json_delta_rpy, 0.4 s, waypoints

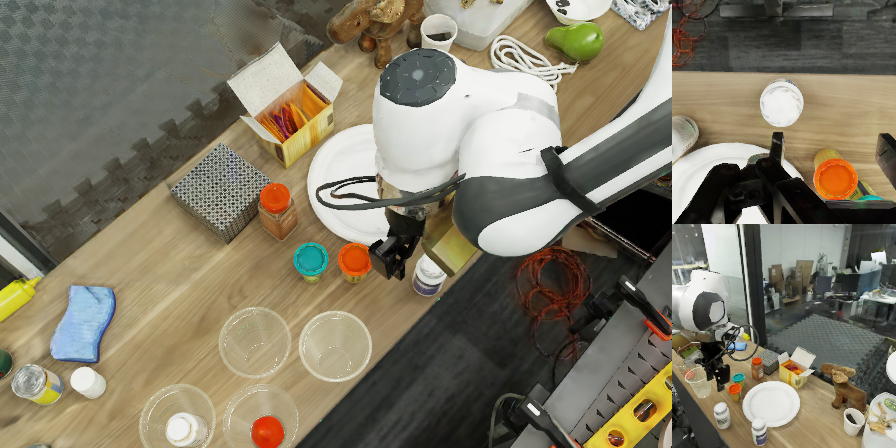R 449 106 151, -15 1 -99, -1 100 1, 63. Camera 289 415 989, 29 -29 -91, -71 -71 0

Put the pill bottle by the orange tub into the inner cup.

{"arm": {"position": {"x": -16.8, "y": -32.9, "z": -9.9}, "rotation": {"roll": -0.5, "pitch": -1.0, "yaw": -0.8}, "grip": 0.76}}
